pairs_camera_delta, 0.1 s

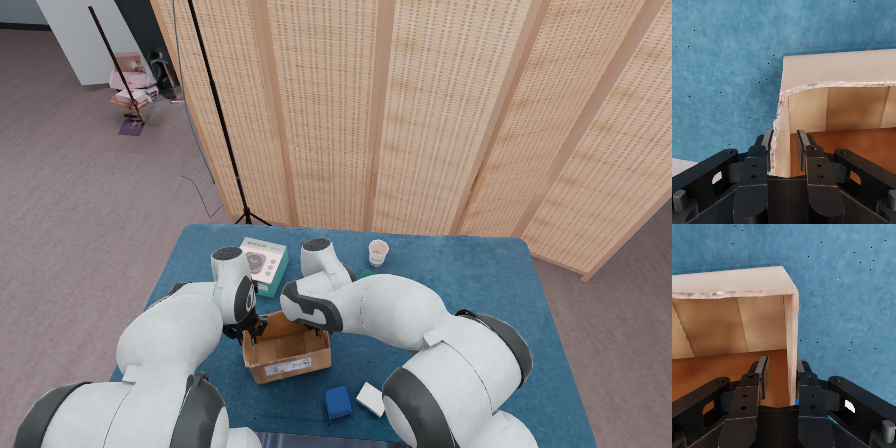R -37 319 1033, 3 82 57, 99 -11 10, 22. L -256 336 1005, 0 82 57, 99 -9 13, 22. Camera 1129, 1 -65 -76

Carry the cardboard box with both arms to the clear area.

R: position x=-8 y=+2 z=-7 rotation rx=+0.6 ry=-0.4 rz=+0.4 grip=+41 | L: position x=+9 y=+4 z=-2 rotation rx=+0.4 ry=+0.9 rz=-0.6 grip=+41
